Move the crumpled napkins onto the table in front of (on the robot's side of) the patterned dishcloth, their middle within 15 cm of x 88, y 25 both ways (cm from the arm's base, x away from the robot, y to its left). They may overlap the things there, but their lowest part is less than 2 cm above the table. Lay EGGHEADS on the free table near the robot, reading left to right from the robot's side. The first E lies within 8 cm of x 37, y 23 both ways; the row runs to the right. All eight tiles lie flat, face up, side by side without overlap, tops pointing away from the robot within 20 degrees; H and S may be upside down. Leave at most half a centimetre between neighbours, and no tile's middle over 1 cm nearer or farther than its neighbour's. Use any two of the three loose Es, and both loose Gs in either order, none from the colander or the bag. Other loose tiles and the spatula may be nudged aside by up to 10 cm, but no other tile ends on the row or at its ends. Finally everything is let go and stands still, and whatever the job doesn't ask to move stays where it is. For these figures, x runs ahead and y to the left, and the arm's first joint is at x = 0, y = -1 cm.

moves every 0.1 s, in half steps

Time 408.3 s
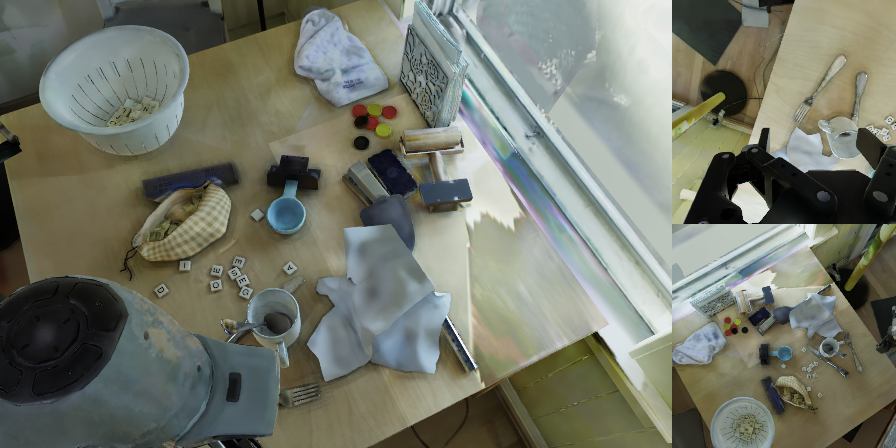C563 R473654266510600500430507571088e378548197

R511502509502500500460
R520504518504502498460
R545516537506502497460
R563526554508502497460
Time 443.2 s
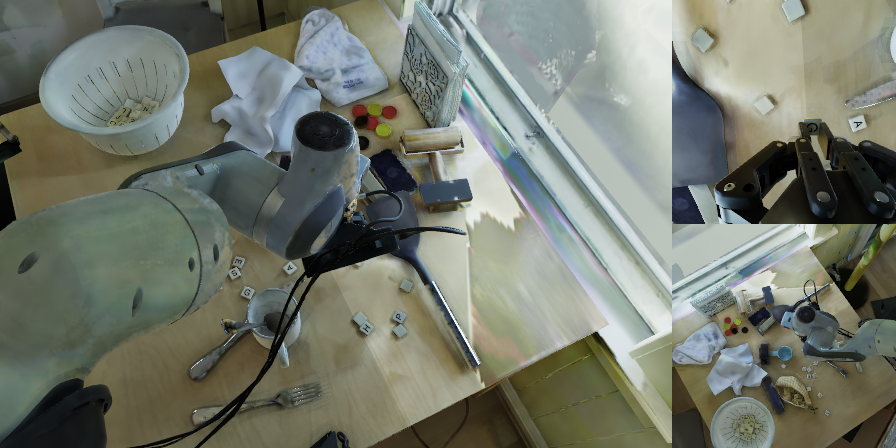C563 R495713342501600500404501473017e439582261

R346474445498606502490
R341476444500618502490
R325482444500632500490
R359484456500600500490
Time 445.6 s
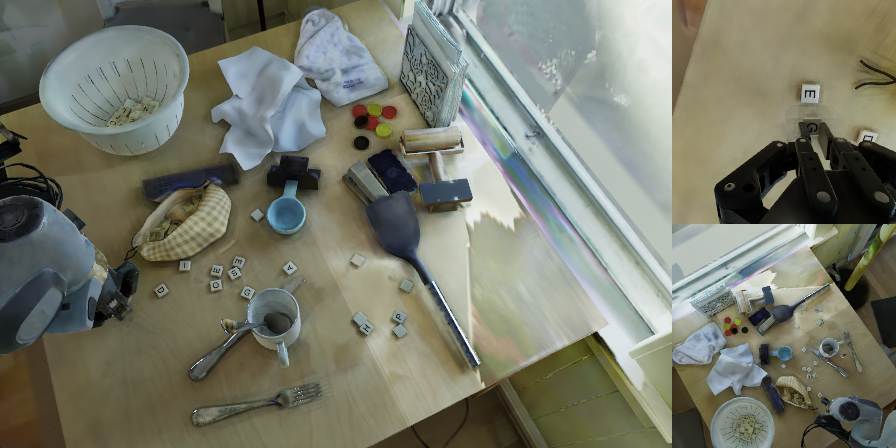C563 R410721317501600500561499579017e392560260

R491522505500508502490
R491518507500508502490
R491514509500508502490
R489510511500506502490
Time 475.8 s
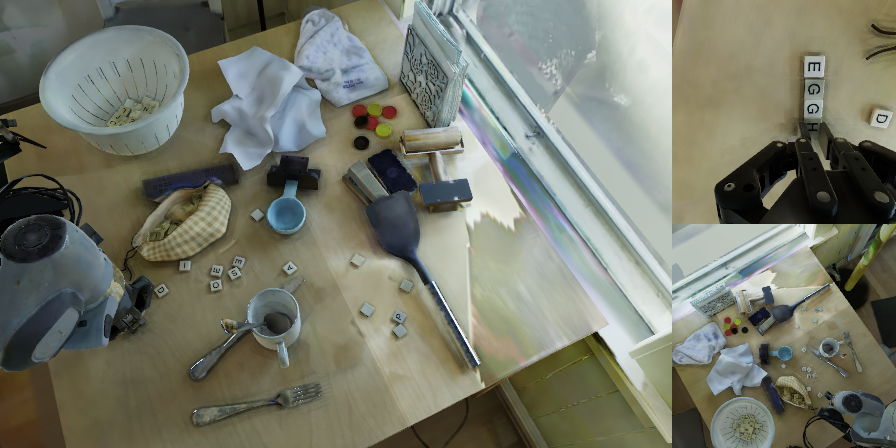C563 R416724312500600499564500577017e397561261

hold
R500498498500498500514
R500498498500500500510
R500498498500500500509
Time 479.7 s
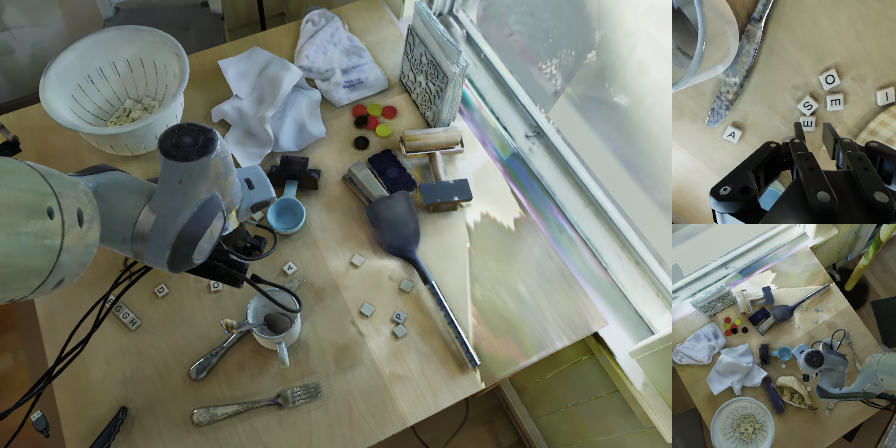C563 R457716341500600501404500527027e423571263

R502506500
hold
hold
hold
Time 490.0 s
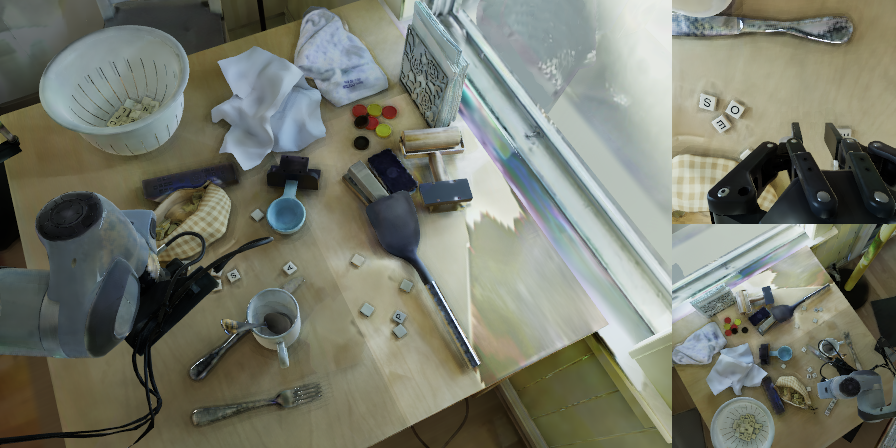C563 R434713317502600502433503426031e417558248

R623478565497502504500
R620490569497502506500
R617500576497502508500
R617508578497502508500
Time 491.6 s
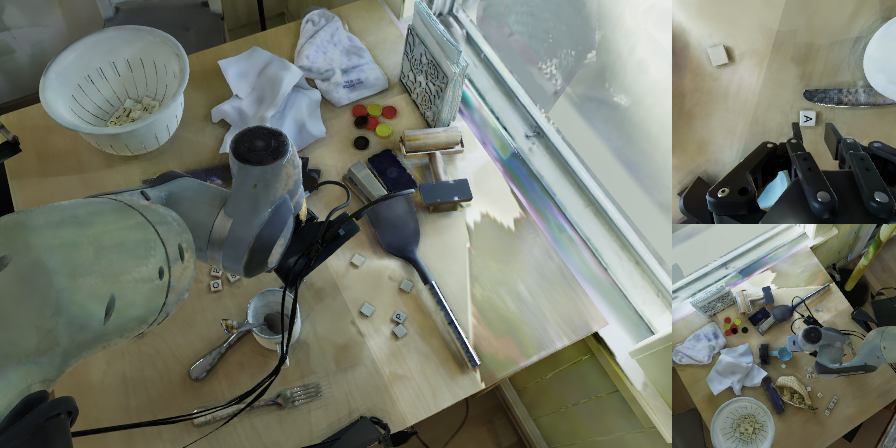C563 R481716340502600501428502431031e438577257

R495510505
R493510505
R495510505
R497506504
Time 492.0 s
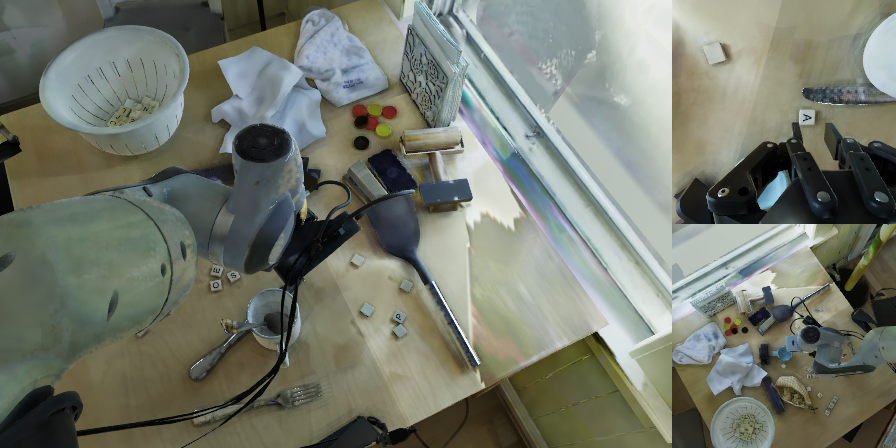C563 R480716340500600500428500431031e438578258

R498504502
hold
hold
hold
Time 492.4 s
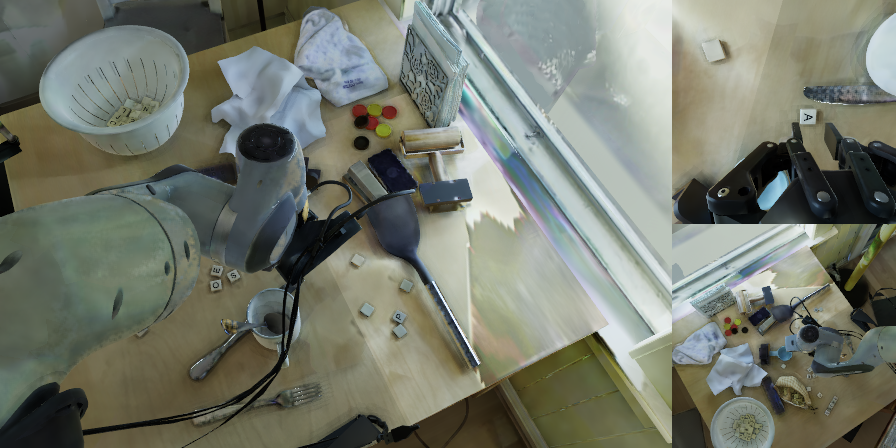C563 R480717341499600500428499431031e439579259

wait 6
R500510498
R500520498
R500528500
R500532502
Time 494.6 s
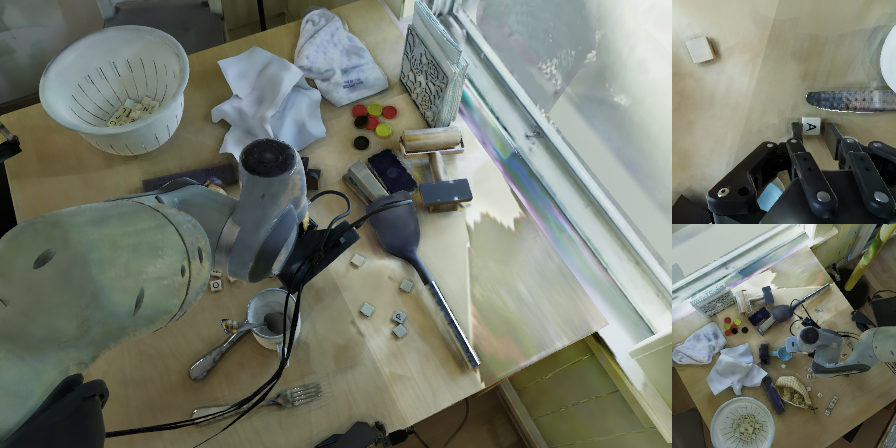C563 R480724340499600500428499431031e440583261

R504504501
hold
hold
hold
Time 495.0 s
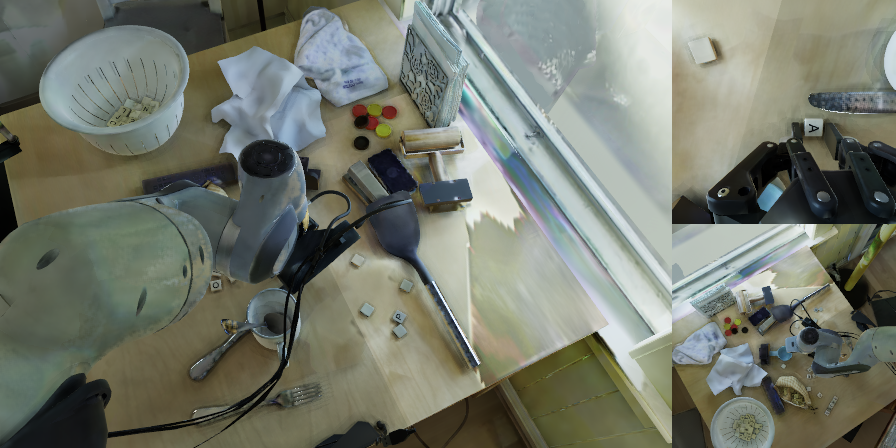C563 R481724341500600500428500431031e440583261

hold
hold
R500500500500502502475
R500500500500500502475
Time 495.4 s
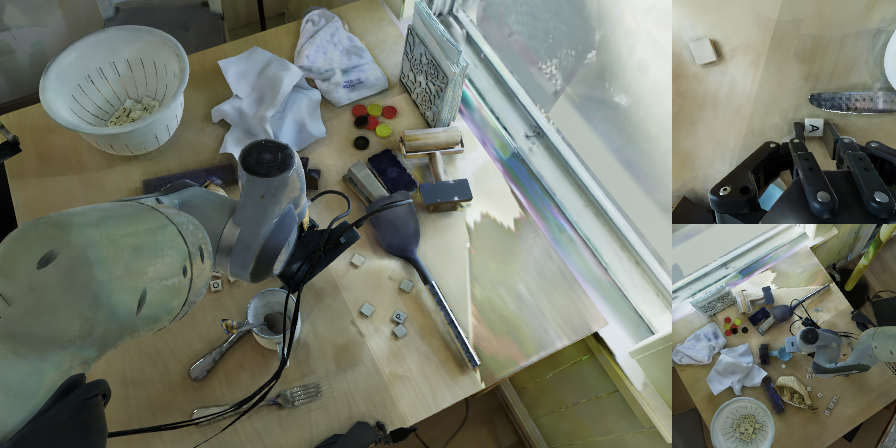C563 R481724341500600500428501431027e440583261

R498500500500500502479
R498502498498500502489
R498502498498500502489
R498502498498500502489
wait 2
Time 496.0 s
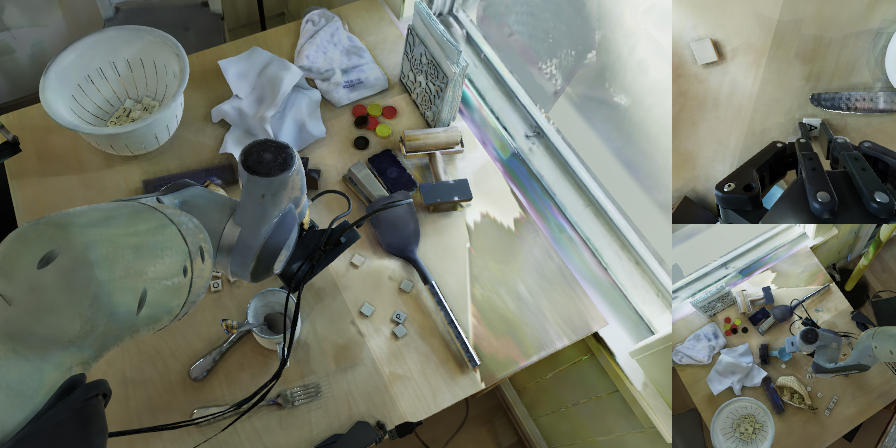C563 R481724341500600500428501431017e440583261

hold
hold
R498490498
R496480499
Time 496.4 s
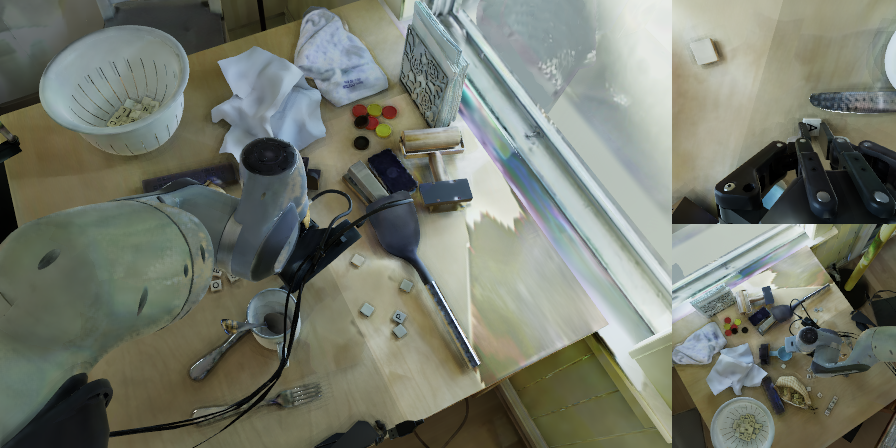C563 R481724341500600500428500431017e440583261

R496462499
R496444501
R475434497502512500490
R450430490502524500490
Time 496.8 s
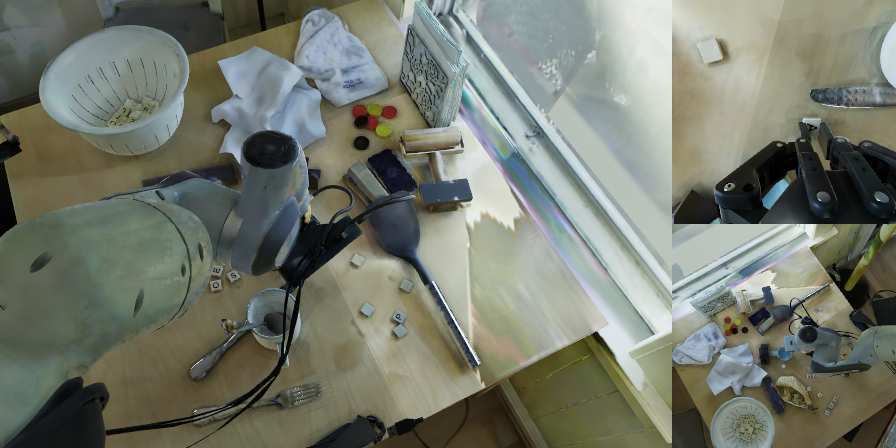C563 R480721342499600500426500433017e440581260

R424440477500550500490
R407450466498570498490
R402460456500594498490
R407464452499612496490
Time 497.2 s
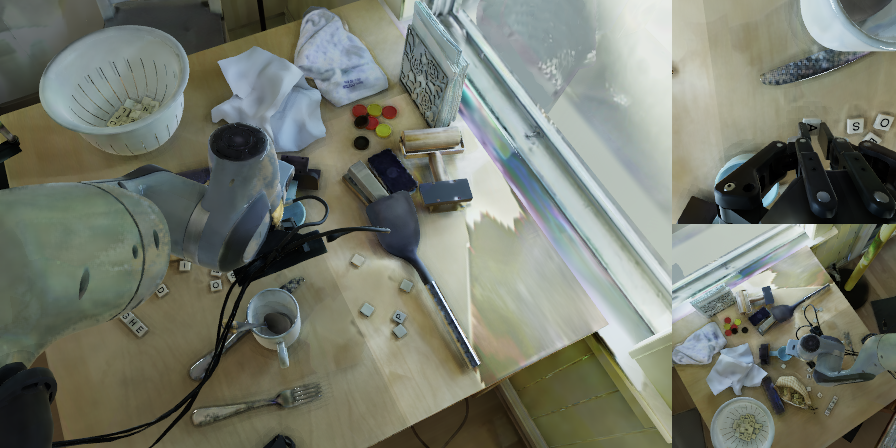C563 R468717340497600499407497464017e433575260

R412468447501624494490
R418468442501628494490
R420468440503630494490
R419470438503632494490
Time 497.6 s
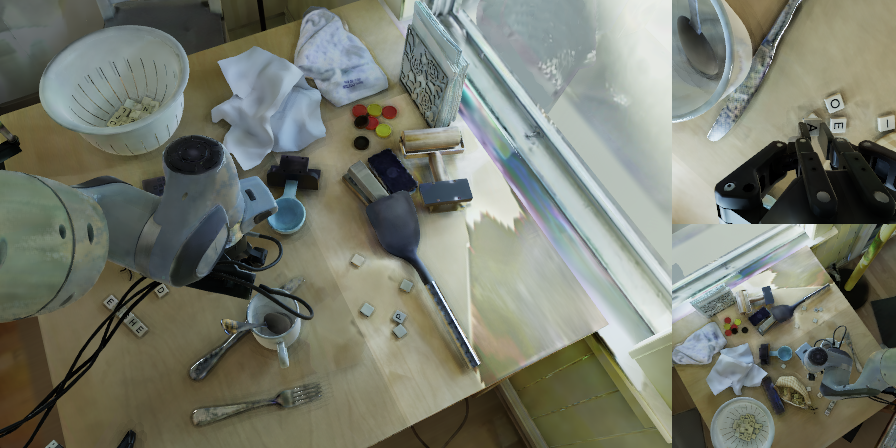C563 R456717334498600498404498527017e424569261

R421470436503632494490
R423472435503632494490
R425472433503632494490
R425474433503632496490
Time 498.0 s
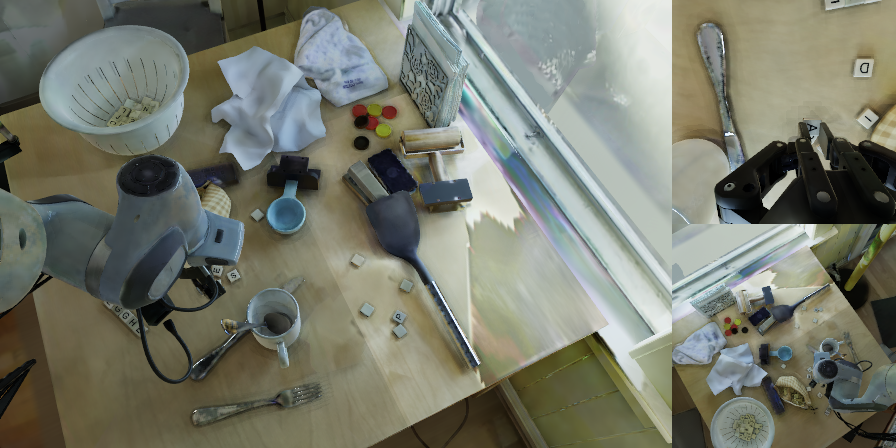C563 R444718327499600498441501581017e415564260

R427474431503632496490
R429476431505632495490
R432478428505632495490
R432482426505632495490
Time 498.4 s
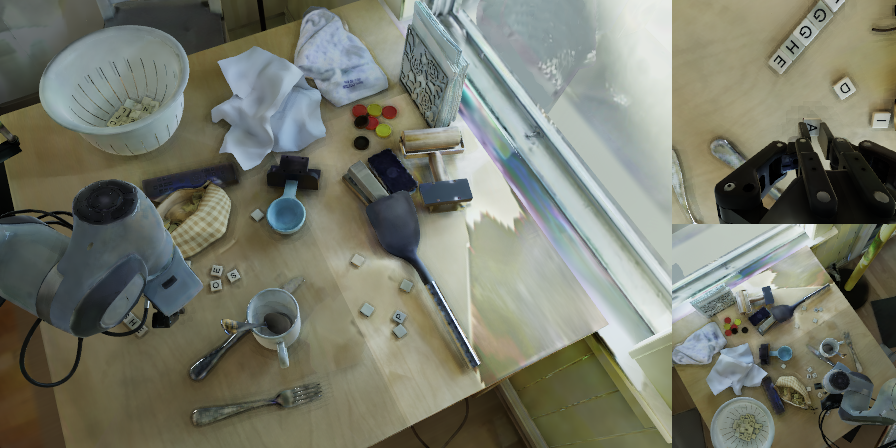C563 R435718319499600497496503600017e407561259

R440484427505620495490
R446488428505608495490
R460490437506582497490
R471494445506562497490
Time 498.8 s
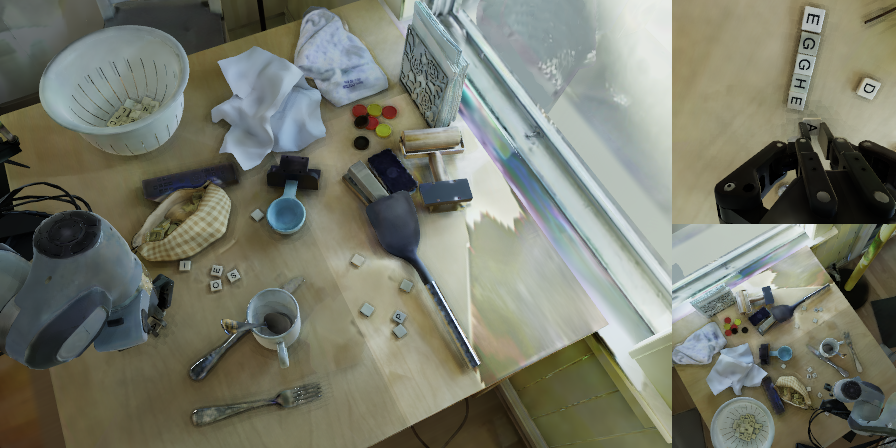C563 R426720310500600497549503587017e401559257

R483496460506540497490
R492498473506524497490
R496500484506514497490
R497504492506508499490
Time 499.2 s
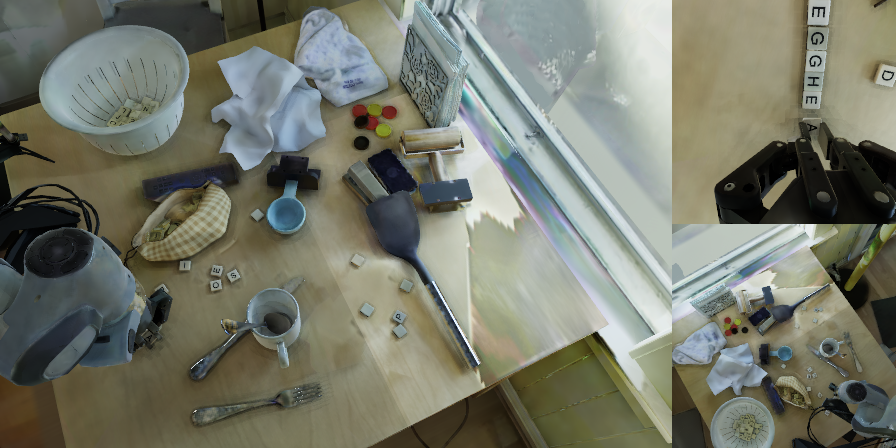C563 R424722306500600497562502579017e400559258

R496506497506506499490
R498506498506504499490
R500504500504504498490
R500500502
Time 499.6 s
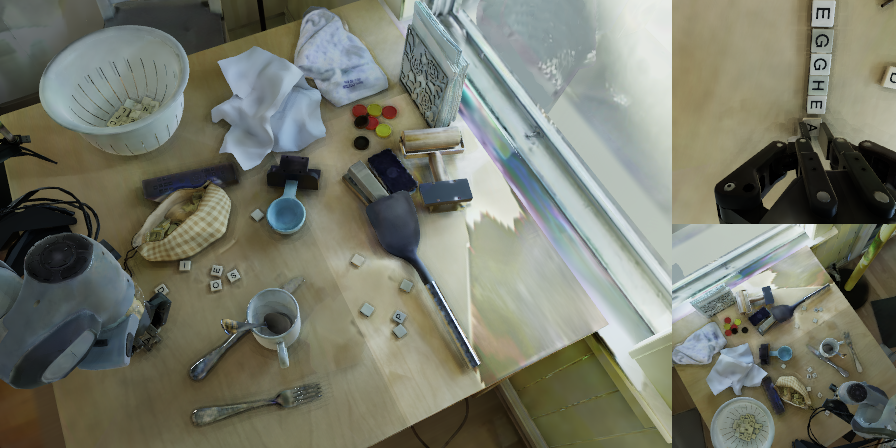C563 R423724305499600498563502578017e401560259

R499496506
R497496506506502497490
R497496506
R497496506
R499496504
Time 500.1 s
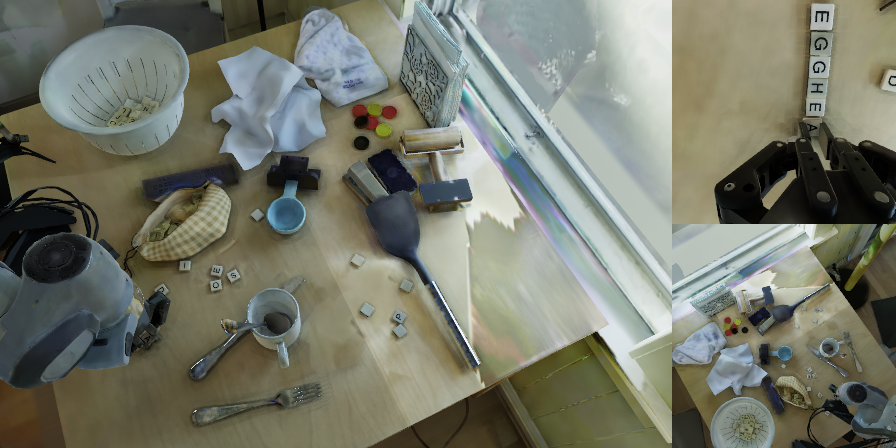C563 R423724306500600498563502578017e401560259

R498496502
R498496502
hold
R498496496
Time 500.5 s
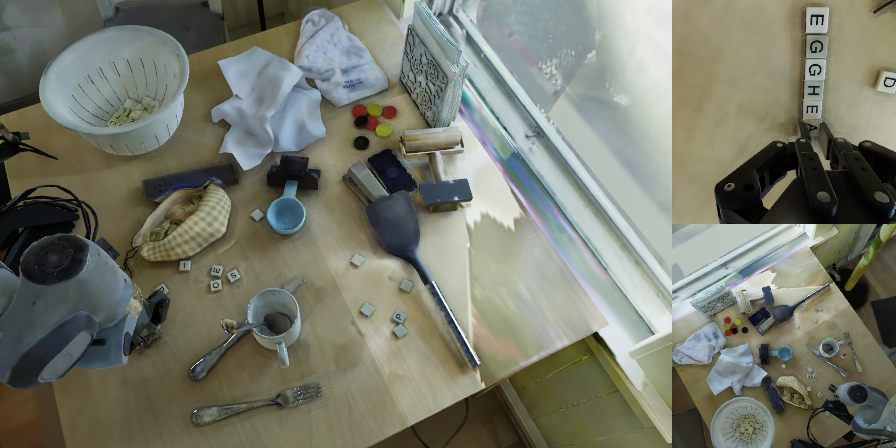C563 R423724307500600500564500577017e400560260

R499496496
R499496496
R499496496
R500496498
R500496498
R500496498
R500496498
R500496498
hold
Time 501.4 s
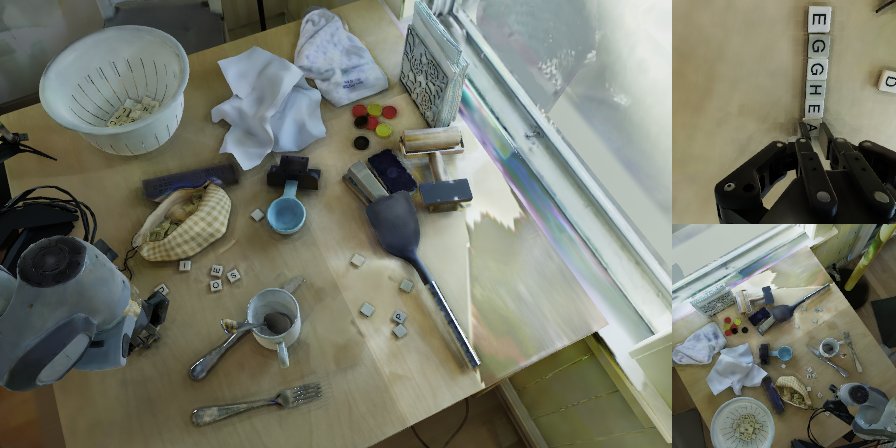C563 R423724306501600500564500577017e400560260

hold
R500496502500500500514
R500498502500500500512
R500498500500500500512
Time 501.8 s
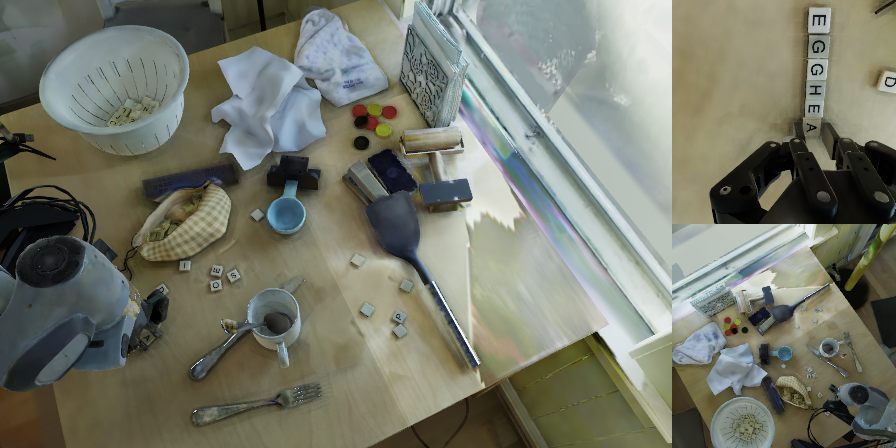C563 R423724306501600500564499577028e400560259

hold
hold
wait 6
R500486500
R500472500
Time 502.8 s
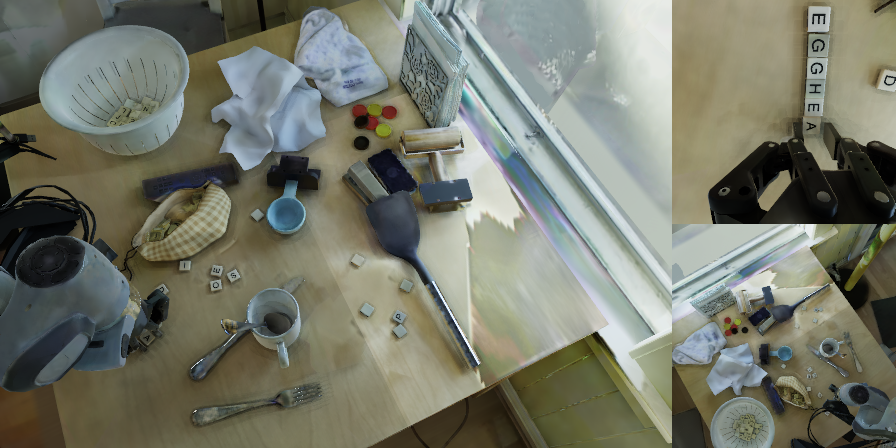C563 R423723306501600500564499577029e400560258

R502454514498506502500
R500438528500510502500
R504438560500512500500
R507446586500514500500
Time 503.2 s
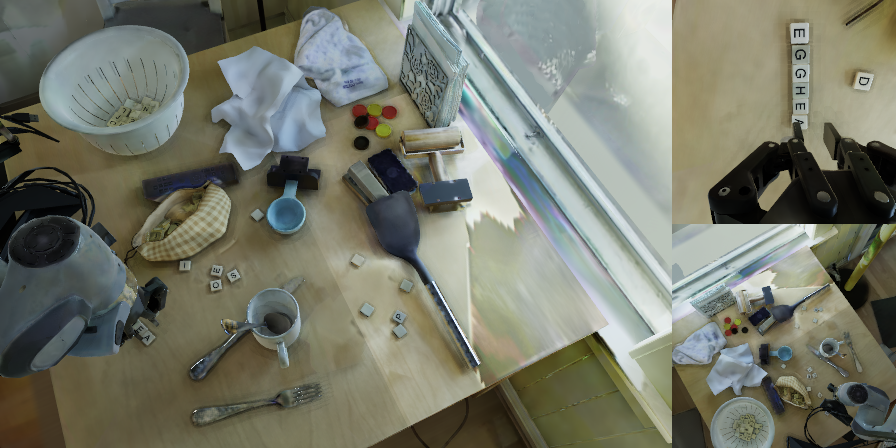C563 R423715311500600500567500574029e397556254

R511466601500514500500
R518486605498516498500
R521514584496516497500
R522540562496516497500
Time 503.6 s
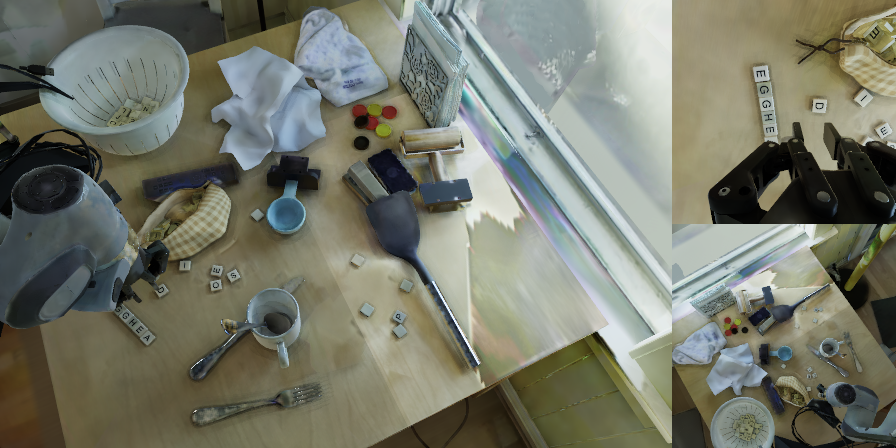C563 R423709323498600502572500569029e396556253

R519552538495512495500
R515554522496508497500
R510542519496506497500
R507530519
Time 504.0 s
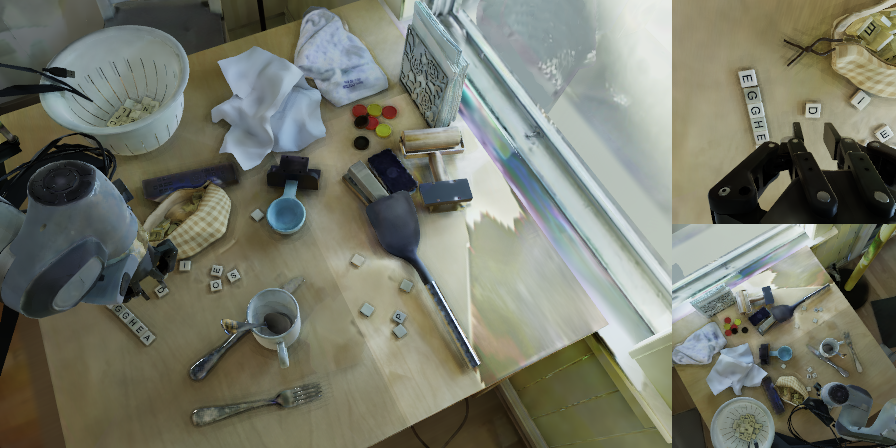C563 R425714325499600499575501566029e396560259

R504522518
R504518516
R504518514
R504518514
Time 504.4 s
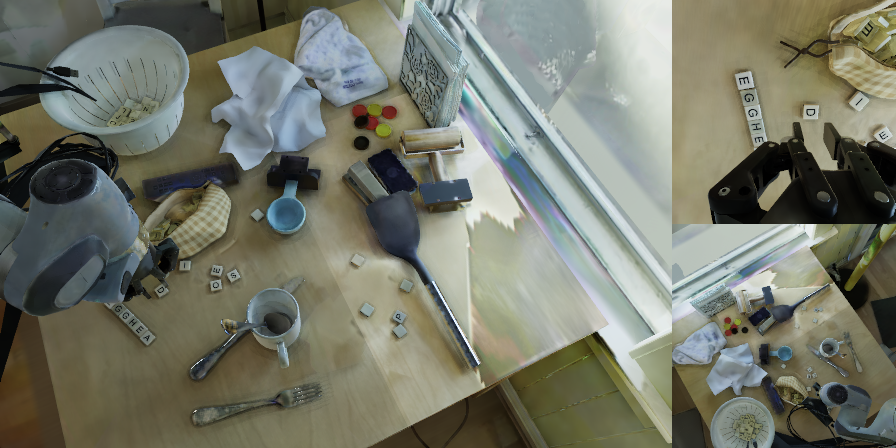C563 R425715326500600499576501565029e395560260

R504516512
R503514510
R503508506
R504504503
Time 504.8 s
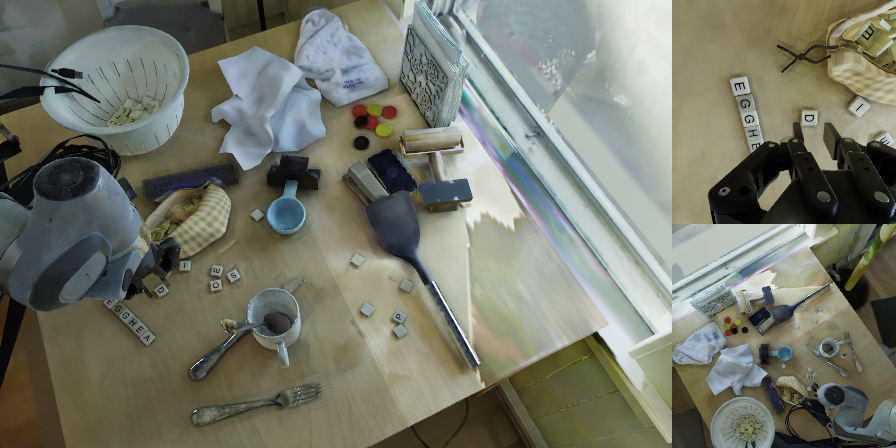C563 R425717327500600499576501565029e395562262

R504498501
R504496499
R502496498
R500496498
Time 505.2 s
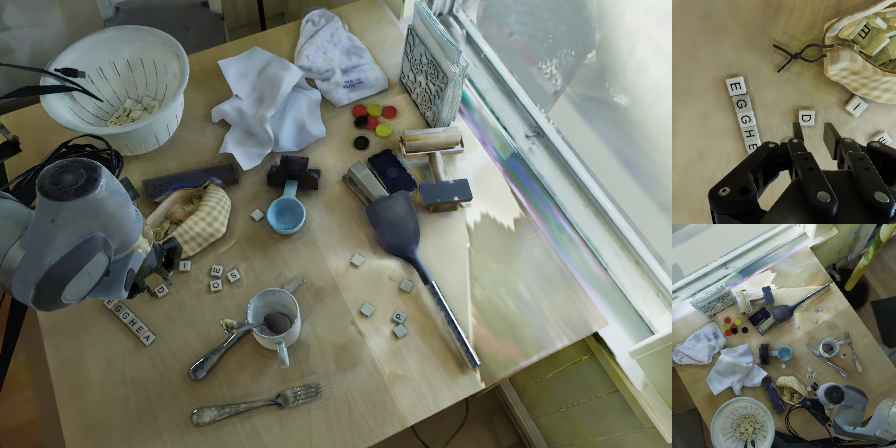C563 R425717328500600499577500564029e396562263

R498496498
R498496496
R498496496
R499496496
R499496496
R499508496
R499518496
R499526496
R502530498
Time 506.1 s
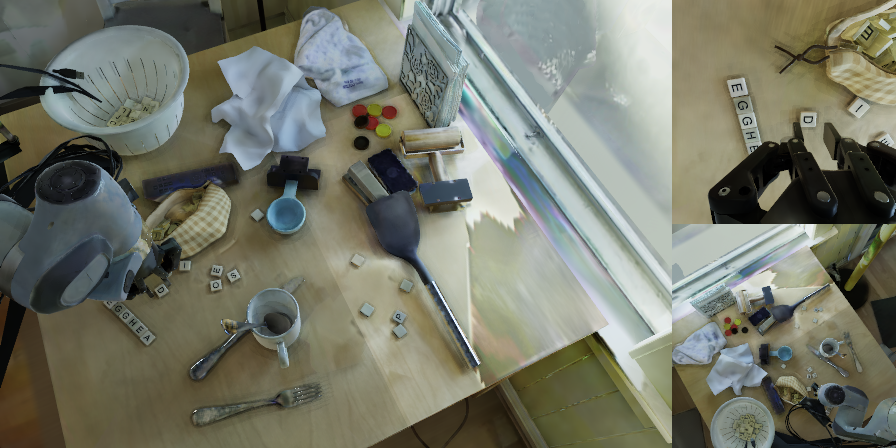C563 R425718328500600499576500564029e396563263

R504534499
R504534499
R504532501
R504530503
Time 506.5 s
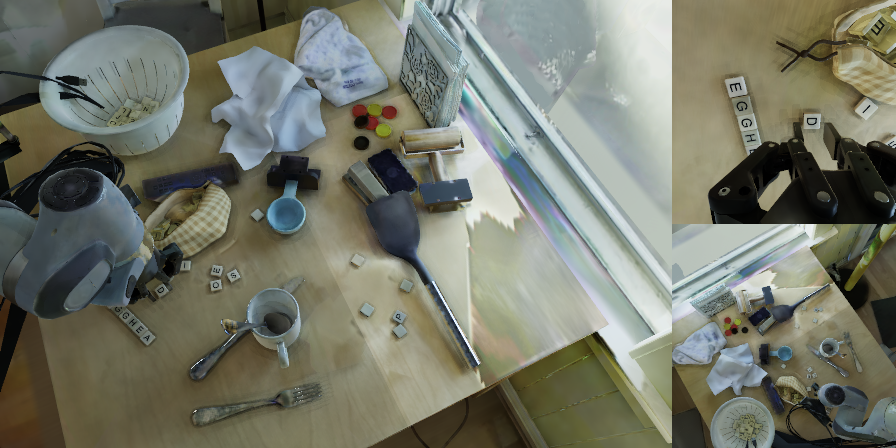C563 R425721327501600499576500564029e397564265

R503528506
R503524508
R503520510
R503516510
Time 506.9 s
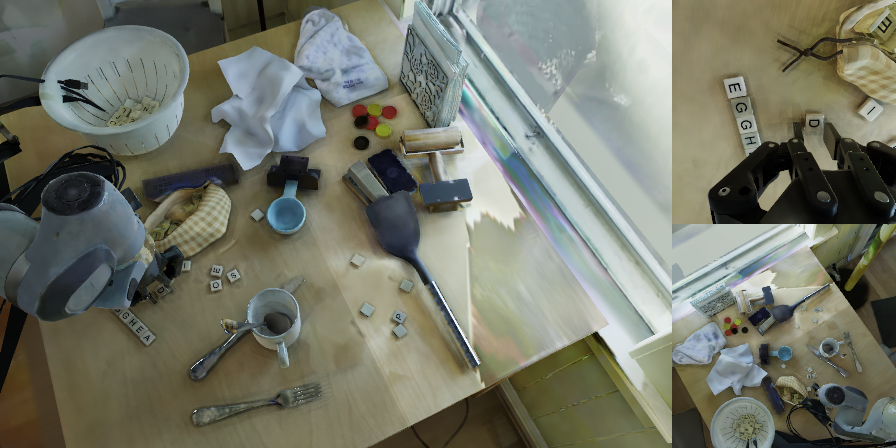C563 R425723326501600499576500564029e397565266

R503514510
R503512508
R505512507
R505512507
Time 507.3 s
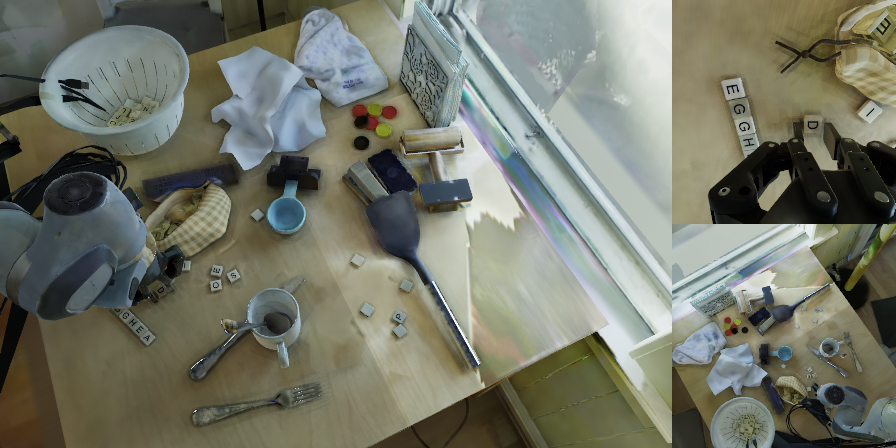C563 R425723327500600499576500565029e397565266

R503510506
R501506504
hold
hold
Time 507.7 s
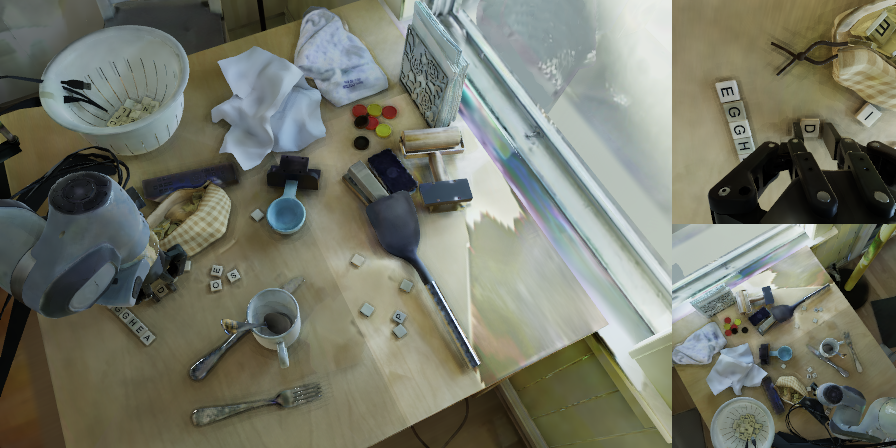C563 R425724328500600499576500565029e397567268

hold
hold
R500500498500500500477
R500500498500500500477
R499500496500500500481
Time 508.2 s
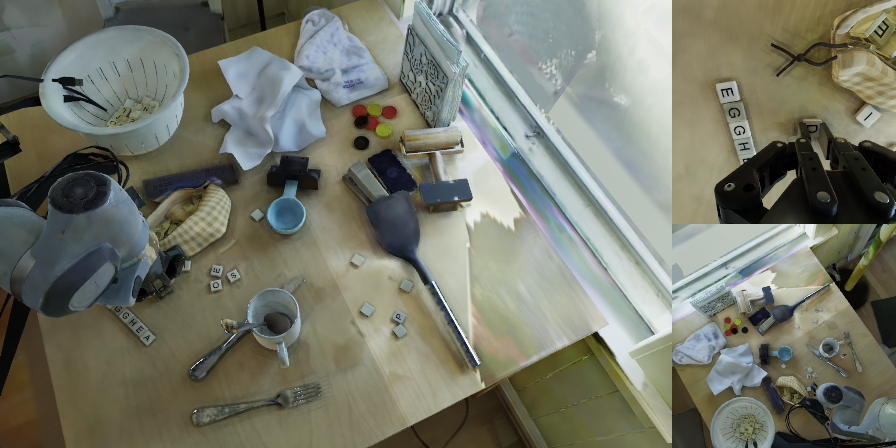C563 R425724328500600499576500565017e397567268

R499494494500500500489
R499494494500500500489
R499494494500500500489
R499494494
R499494494
R499494494
R499494494
R499484496
R499474496
R499456496
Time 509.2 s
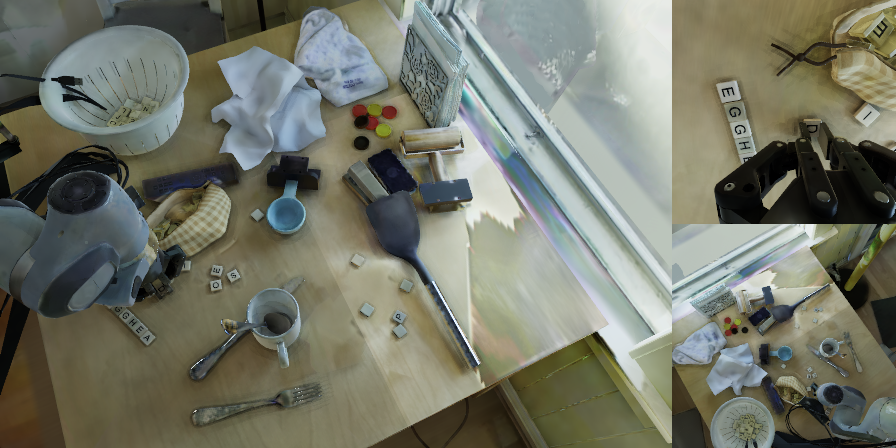C563 R425723328500600500576500565017e397566267

R499442496
R499436474498496500490
R498434452498492500490
R500450425496488501490
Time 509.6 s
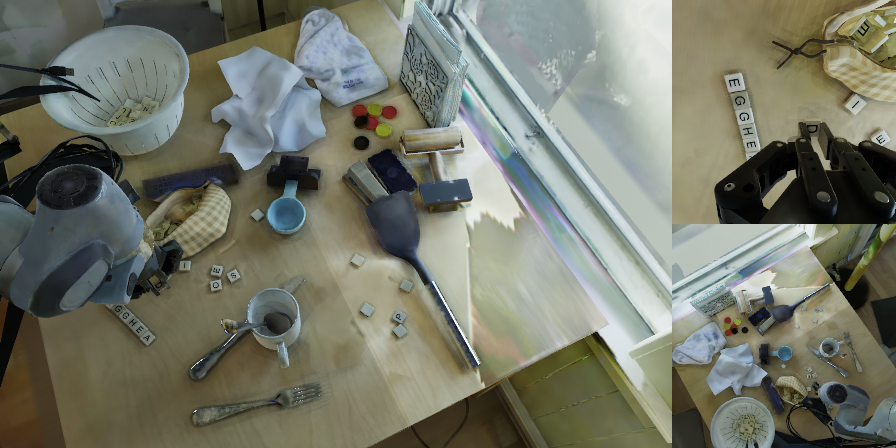C563 R426716326501600501575499566017e396561261

R502464409496486501490
R503480401496486501490
R505490401498486500490
R509500410500484500490
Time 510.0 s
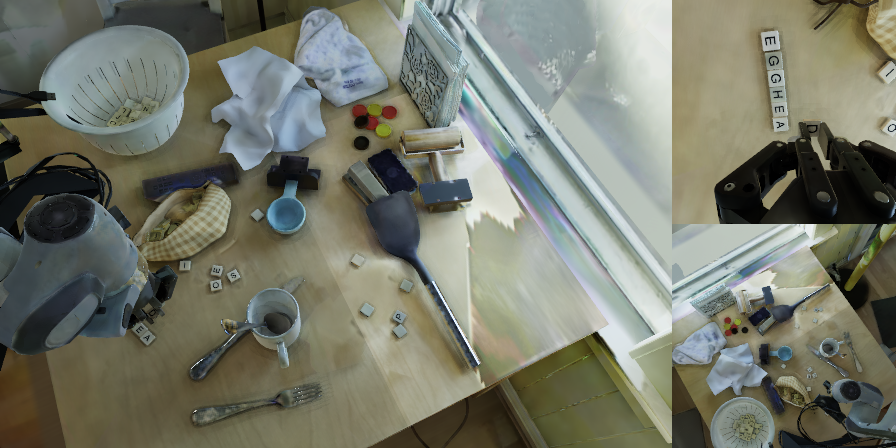C563 R426715312499600499571501570017e397557254

R510506420502484498490
R508514440502484498490
R503520457502486500490
R499520478502488500490
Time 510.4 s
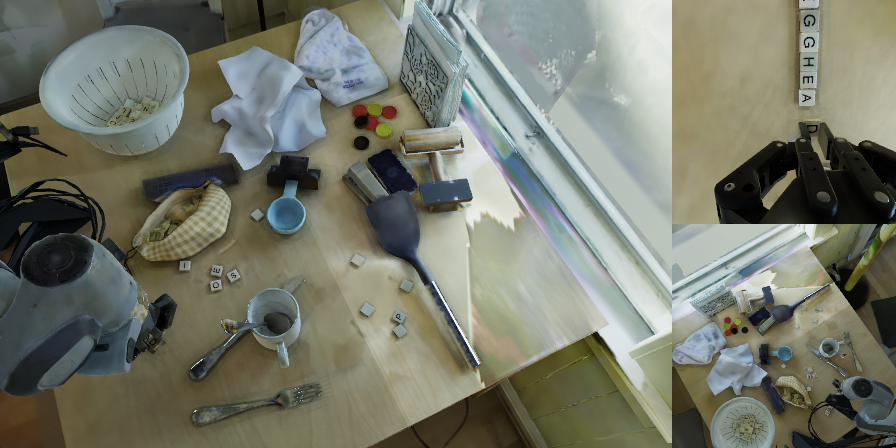C563 R427717302500600499566501575017e399556252

R501522494502492500490
R502524502
R503526506
R503526508
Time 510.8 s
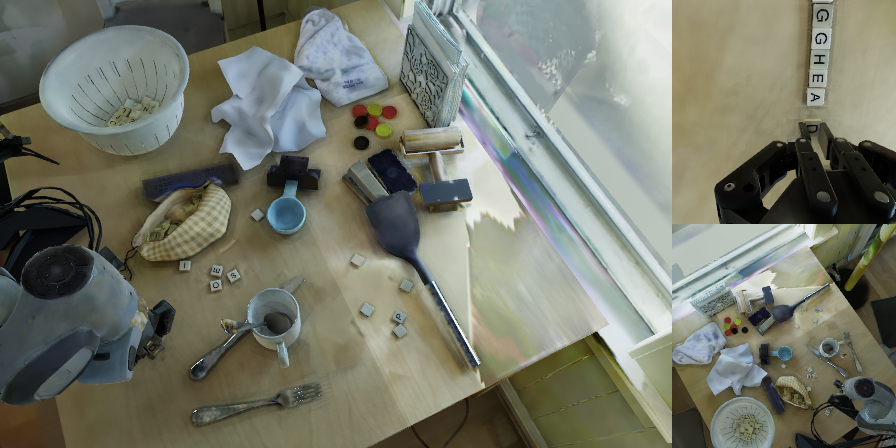C563 R427720301500600499564501577017e401557254

R503524510
R502520514
R502518516
R500514518
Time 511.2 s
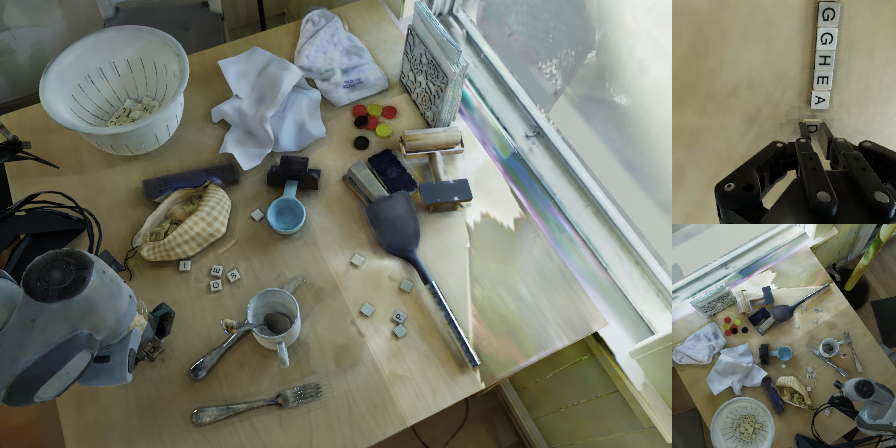C563 R426721300500600499564501577017e401558255

R501512520
R502510518
R502510518
R504510516
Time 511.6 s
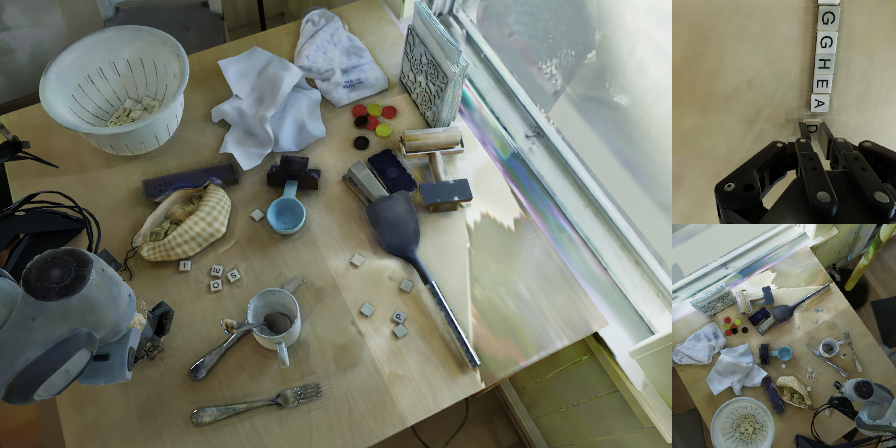C563 R426722301500600499563501577017e401558256

R504508516
R504508516
R504508516
R504508512
R503508508
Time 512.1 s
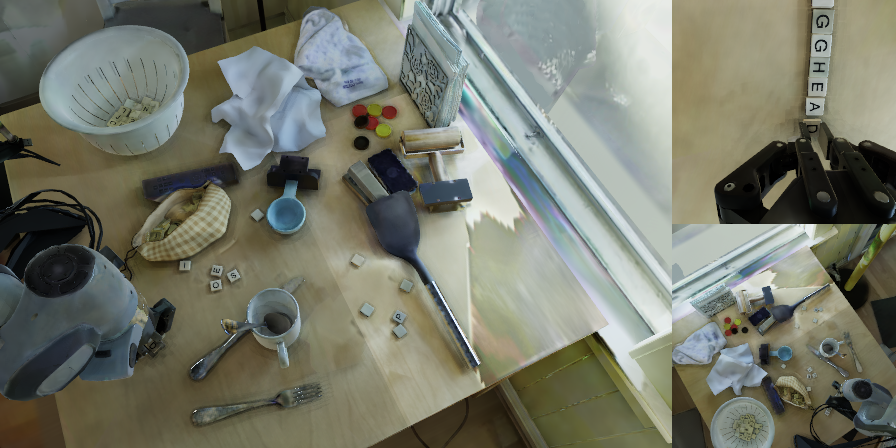C563 R426722303500600499563500577017e401559257

R502506504
hold
hold
hold
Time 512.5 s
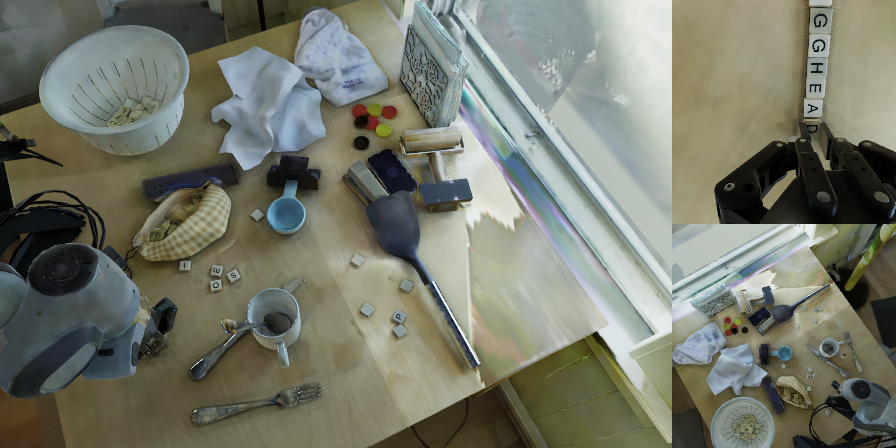C563 R427723303500600499564500577017e401560258

R498496498
R498496498
R498496498
R498496498
R498496498
R498496498
R498496498
R498496498500500500514
R498496498500500500510
R498496498500500500509
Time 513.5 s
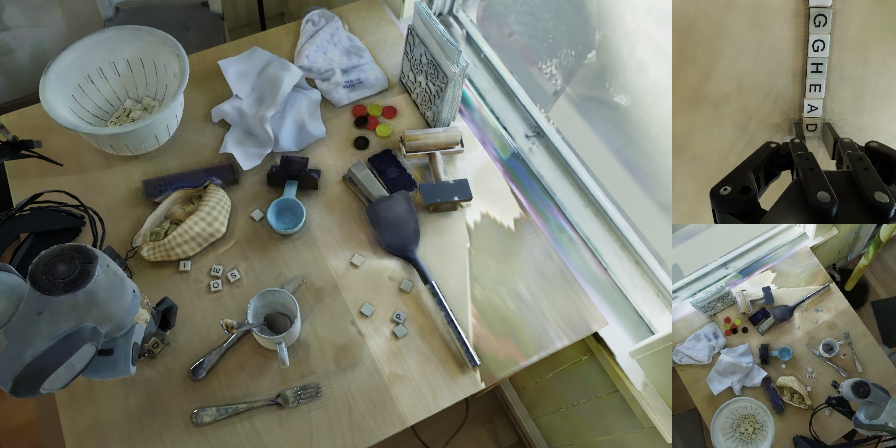C563 R427723303500600499564500577027e401560258

R498496498
R498496498
hold
hold
